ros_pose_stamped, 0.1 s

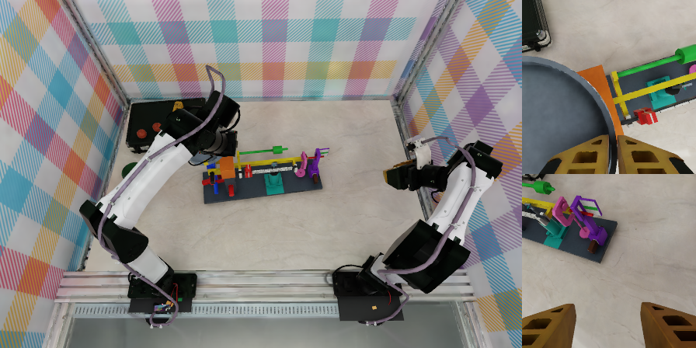R 257 -355 240, 54 54 -64, 51 -82 -26, 42. L 320 105 281, 49 -12 -86, -17 -98 4, 4. Camera -163 1 960, 50 1 -87, -1 -100 -1
right_pose: {position: {x: 0.2568, y: -0.3546, z: 0.2404}, orientation: {x: -0.885, y: -0.196, z: -0.357, w: 0.227}}
right_gripper: {position: 0.0425}
left_pose: {position: {x: 0.3204, y: 0.1049, z: 0.2814}, orientation: {x: 0.962, y: -0.078, z: 0.259, w: 0.040}}
left_gripper: {position: 0.0044}

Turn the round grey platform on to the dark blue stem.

right_pose: {position: {x: 0.2567, y: -0.3546, z: 0.2404}, orientation: {x: -0.885, y: -0.196, z: -0.358, w: 0.226}}
right_gripper: {position: 0.0434}
left_pose: {position: {x: 0.3280, y: 0.1062, z: 0.2674}, orientation: {x: 0.962, y: -0.073, z: 0.263, w: 0.024}}
left_gripper: {position: 0.0000}
